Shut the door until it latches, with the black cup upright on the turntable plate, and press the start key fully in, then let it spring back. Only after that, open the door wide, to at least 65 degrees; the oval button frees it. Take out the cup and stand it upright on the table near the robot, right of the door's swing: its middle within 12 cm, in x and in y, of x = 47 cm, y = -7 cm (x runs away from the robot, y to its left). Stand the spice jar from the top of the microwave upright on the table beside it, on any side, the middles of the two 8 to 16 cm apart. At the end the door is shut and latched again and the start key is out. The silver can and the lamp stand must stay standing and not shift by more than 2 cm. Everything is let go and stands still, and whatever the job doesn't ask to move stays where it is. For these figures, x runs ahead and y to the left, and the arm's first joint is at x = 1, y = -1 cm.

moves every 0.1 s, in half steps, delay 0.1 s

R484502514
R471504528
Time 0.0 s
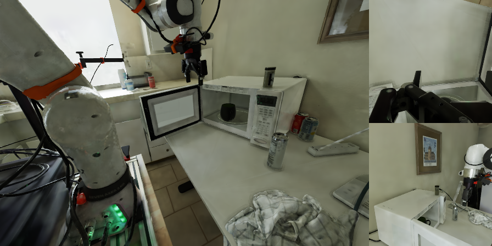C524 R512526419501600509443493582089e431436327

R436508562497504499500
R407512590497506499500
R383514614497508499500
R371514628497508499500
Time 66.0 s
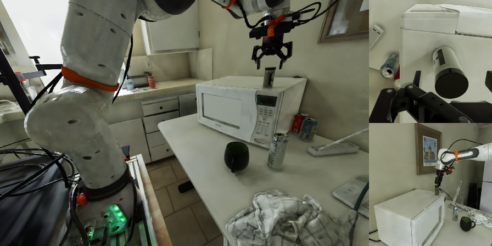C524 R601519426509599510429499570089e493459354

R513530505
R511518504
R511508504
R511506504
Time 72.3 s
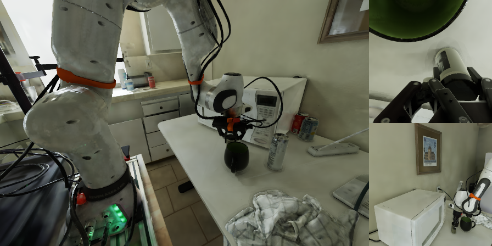C524 R555601406507599512413500550044e487453351

R492508493
R492508493
R492508493
R492508493
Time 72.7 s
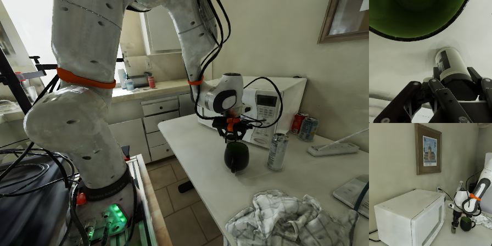C524 R555601406507599512414500550044e487453351

R492508493
R492504493500500500524
R491502491500500500524
R490494492498500501524
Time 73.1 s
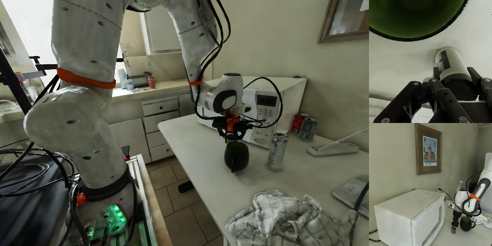C524 R555601406507599512414500550048e487453351

R493480494500500500516
R498438496499500498507
R498404496
R496366495
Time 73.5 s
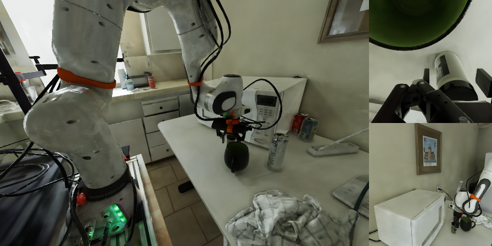C524 R554601405507599512414500550068e487453350

R490340493
R485350491
R481370491
R478412490
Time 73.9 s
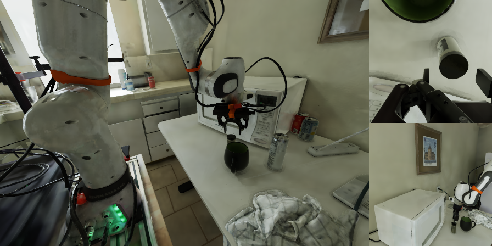C524 R556582406509599511414502551068e477446347

R476448491
R476470491
R479478492502498505500
R481478493
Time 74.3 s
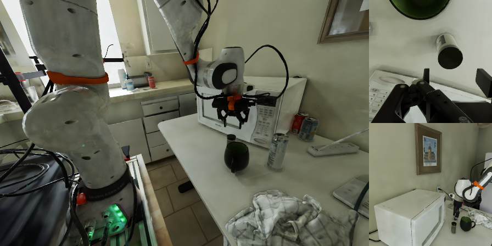C524 R556578405509599510414502551068e473443345

R484476494
R487476495
R489482496
R492488497
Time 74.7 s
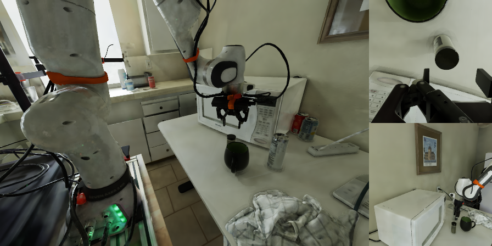C524 R554576405507599511414500551068e471443344

R495496498
hold
R503504501
R503504503
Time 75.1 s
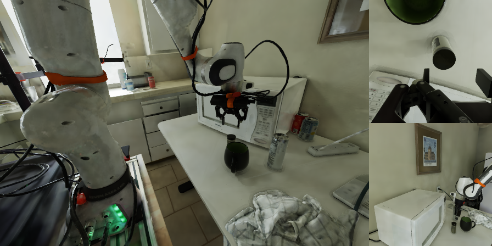C524 R553575404507599511414500550068e469442344

R505504502
R505504502
R505504502
R503504503
R503504503
R503504503
R504504505
R504502505
R506502504
R506500504
